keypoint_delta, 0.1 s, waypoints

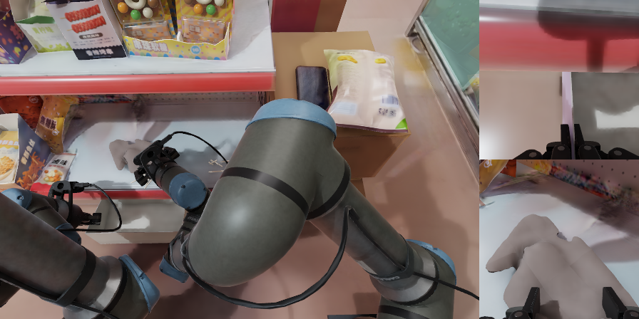R -293 745 444, -57 53 63, 71 -7 70, 60. L -470 858 278, 10 97 21, 99 -11 3, 5. Camera 945, -1 86 51, 100 1 0

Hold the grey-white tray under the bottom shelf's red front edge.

R499499483505504501499504496 L500500500495501500504500500
